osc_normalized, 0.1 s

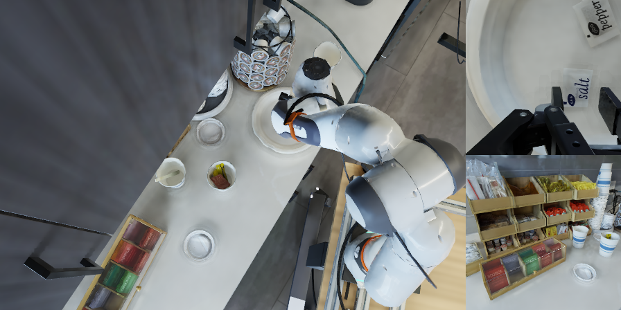R 320 -382 29, 0 0 -100, 99 -14 0, 37. Camera 393 120 1389, 6 -22 -97, -96 -27 0

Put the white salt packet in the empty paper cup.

[0.000, 0.000, -0.019, -0.002, 0.001, -0.006, 0.17]
